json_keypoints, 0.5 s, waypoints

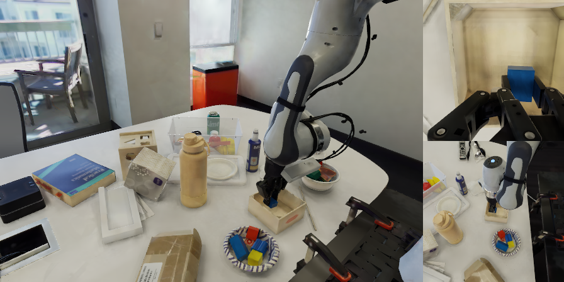R 441 -89 47, 0 3 -100, 10 99 3, 30. Camera 44 529 639, 66 -59 -47, -65 -76 2
{"arm": {"points": [441.3, -92.9, 167.1, 438.3, -114.0, 46.4, 443.3, -64.6, 47.9]}}

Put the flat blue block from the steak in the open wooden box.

{"arm": {"points": [445.5, -94.6, 154.1, 441.5, -124.6, 33.9, 447.2, -63.2, 34.2]}}
